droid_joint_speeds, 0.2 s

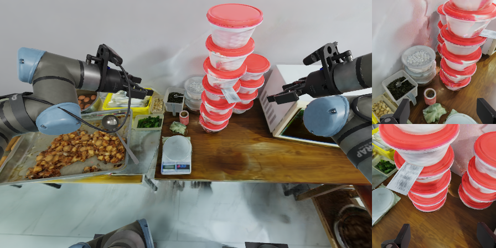R joints -86 -75 -111 -50 113 -29, 505 -300 397, 52 42 -74, 64 -77 1, 88. L joints -66 -74 -113 -61 41 63, 527 169 404, 52 -62 -59, -76 -65 0, 88. Camera 80 -4 767, 60 4 -80, 4 -100 -2

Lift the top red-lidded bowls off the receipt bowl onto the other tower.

[-0.05, -0.14, 0.10, -0.03, 0.16, -0.21, 0.00, -0.08, -0.18, 0.08, -0.03, -0.15, 0.17, 0.00]
